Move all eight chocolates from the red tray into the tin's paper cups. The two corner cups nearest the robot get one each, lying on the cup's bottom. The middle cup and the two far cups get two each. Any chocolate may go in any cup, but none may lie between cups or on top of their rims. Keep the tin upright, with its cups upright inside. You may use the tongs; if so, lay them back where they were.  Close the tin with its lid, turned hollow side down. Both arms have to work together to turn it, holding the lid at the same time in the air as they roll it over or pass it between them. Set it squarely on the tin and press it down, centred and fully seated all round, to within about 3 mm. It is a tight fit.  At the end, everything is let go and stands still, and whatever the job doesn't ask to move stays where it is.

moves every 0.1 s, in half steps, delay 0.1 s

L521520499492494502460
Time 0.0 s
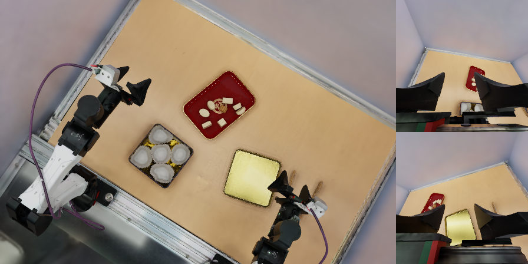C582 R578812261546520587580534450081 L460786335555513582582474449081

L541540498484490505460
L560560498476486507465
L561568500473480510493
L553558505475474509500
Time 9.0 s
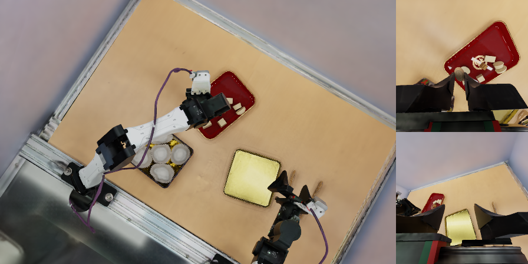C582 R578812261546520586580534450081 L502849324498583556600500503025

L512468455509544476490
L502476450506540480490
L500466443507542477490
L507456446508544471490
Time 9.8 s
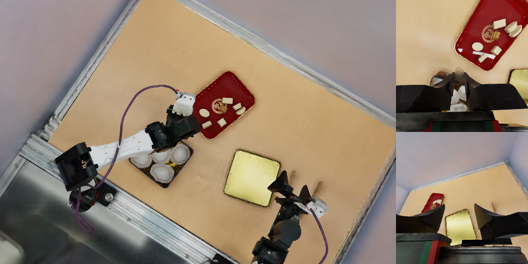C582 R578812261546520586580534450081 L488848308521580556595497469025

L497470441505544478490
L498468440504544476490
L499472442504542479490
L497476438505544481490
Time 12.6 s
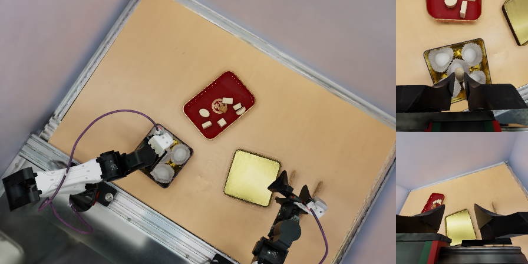C582 R578812261546520586579534450081 L471851284557572539563491423025

L503492505
L500496504
hold
L497502502
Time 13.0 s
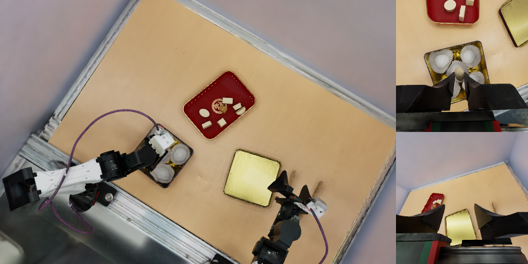C582 R578812261546520586579534450081 L472849284558571539563491423025

L497502502
L497502502
L497504502
L497504499
L497504499
hold
L497504499
L498520501496500509490
L498536504494500518490
L498552504491500524490
L497552502491500524490
L495544503494498520490
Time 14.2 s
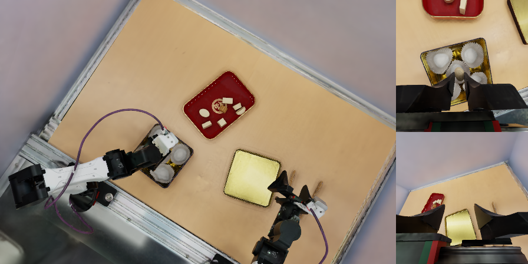C582 R578812261546520586579534450081 L473855284552577537563494423025

L497530502496498512490
L497524502496498512490
L497520502496500509490
L499520503496498509490
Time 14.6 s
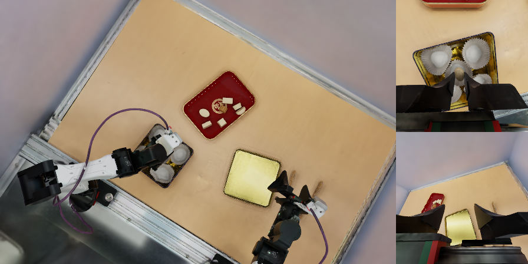C582 R578812261546520586579534450081 L472860284546582535563497423025

L497522502496498509490
L497522502496498509490
L497522502496498509490
L497518502496498509490
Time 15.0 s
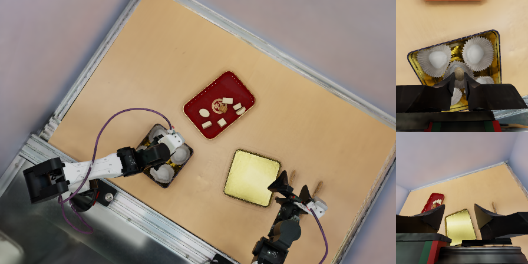C582 R578812261546520586579534450081 L472863284542584534563499423025

L497512502499498506490
L497506502
L496504500
L496504500
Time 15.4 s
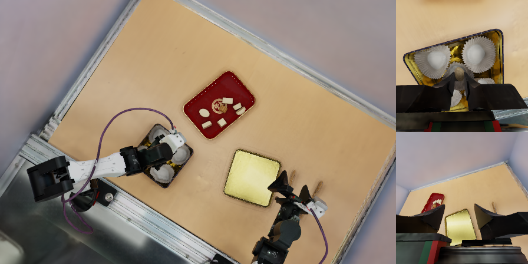C582 R578812261546520586579534450081 L472864284540585533564500423025

L496504500
L496502500
L496502500
L496504500
L496504500
L496502500
L496502500
L496502500
L497502499
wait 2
L497502499498500501514
L499502498498500501512
L499502498498500501510
L500500500
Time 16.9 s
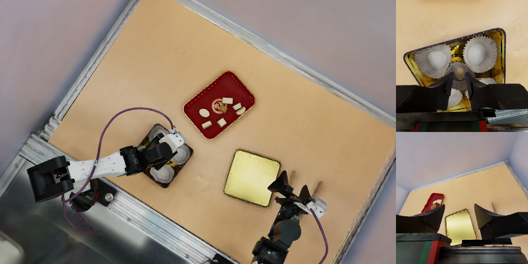C582 R578812261546520586579534450081 L472864284539586533564501423037

hold
hold
hold
L503498498
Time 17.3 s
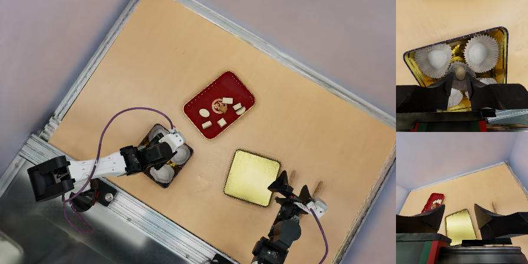C582 R578812261546520586579534450081 L471865284538586533564501423037

L504478500503502489500
L504458500506500480500
L506428501511500468500
L500410500514500458500
L499416503512514474500
L501430506509528492500
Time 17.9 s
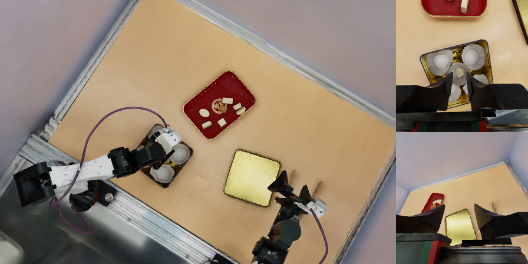C582 R578812261546520586579534450081 L474852285553576538564494423037

L521460522506542510500
L540472534508552516500
L555486544506558517500
L561498545507564519500
